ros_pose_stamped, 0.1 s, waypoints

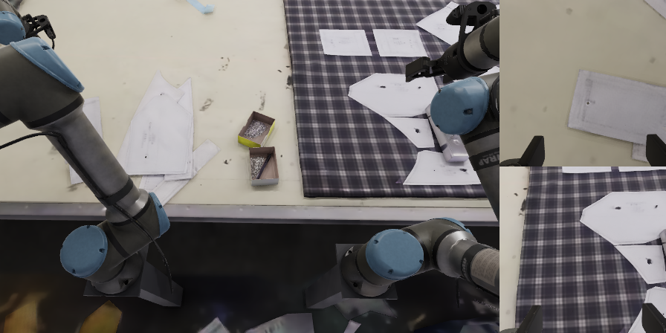R 368 -448 416, 50 -1 -87, -3 -100 -1, 87. L 638 674 182, 12 -9 -99, -85 -53 -5, 88. Camera -180 -17 925, 50 0 -86, 1 -100 1
right_pose: {position: {x: 0.3685, y: -0.4483, z: 0.4162}, orientation: {x: -0.966, y: 0.013, z: -0.258, w: 0.001}}
right_gripper: {position: 0.0873}
left_pose: {position: {x: 0.6380, y: 0.6735, z: 0.1822}, orientation: {x: 0.870, y: -0.487, z: 0.073, w: 0.011}}
left_gripper: {position: 0.0876}

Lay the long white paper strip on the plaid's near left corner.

left_pose: {position: {x: 0.6816, y: 0.7000, z: 0.0753}, orientation: {x: 0.810, y: -0.583, z: 0.045, w: 0.032}}
